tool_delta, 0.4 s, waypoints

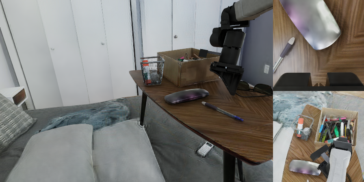R 319 276 590, -23 96 -16, 31 23 92, 2. Camera 304, -2 39 92, 100 6 0

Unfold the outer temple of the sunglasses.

R497474509512494465498
